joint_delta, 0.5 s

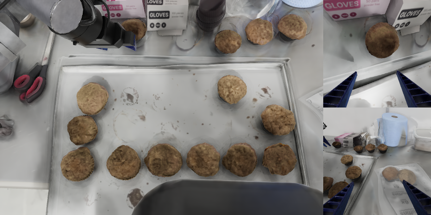R joints 76 -51 -50 -124 11 -42 -8, 237 -421 165, 89 35 -29, 36 -93 -4, 103. L joints -75 56 -54 -76 88 71 61, 517 148 49, 26 -32 -91, -16 -94 29, 84. Camera 136 27 698, 32 1 -95, 3 -100 0

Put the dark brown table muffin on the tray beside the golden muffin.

L290342331718469548425501
